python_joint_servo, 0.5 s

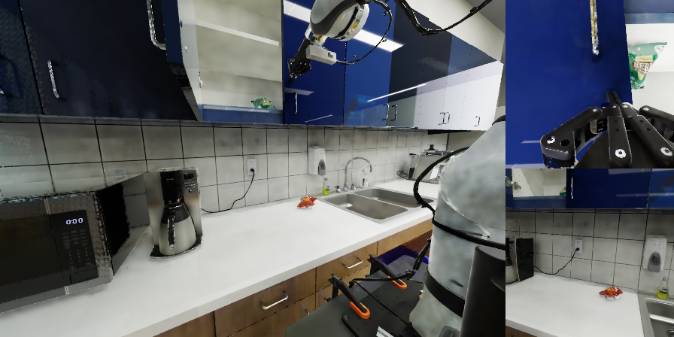R joints 14 -28 -12 -107 -10 140 3, 565 -33 781, 87 -2 -50, 2 100 1, 0. Camera -56 454 437, 92 -38 -13, -39 -92 -4
arm.servo_j([0.238, -0.496, -0.213, -1.871, -0.168, 2.439, 0.045])
arm.gripper.move(0.000)

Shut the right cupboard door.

arm.servo_j([0.207, -0.613, -0.140, -1.961, -0.205, 2.407, 0.101])
